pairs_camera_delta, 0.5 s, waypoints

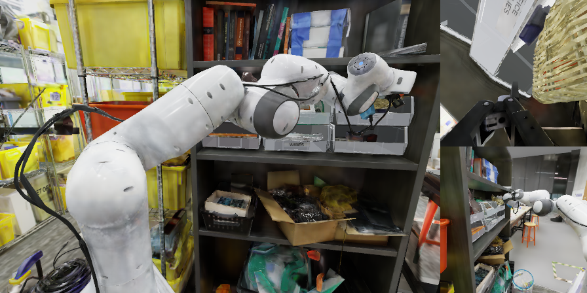R 663 -183 808, 77 16 61, -19 -86 46, 49. Camera 277, 0 -96 -26

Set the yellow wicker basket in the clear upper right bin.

position x=-14 y=-4 z=-11 rotation rx=-0.1 ry=-0.1 rz=+0.0 grip=-1
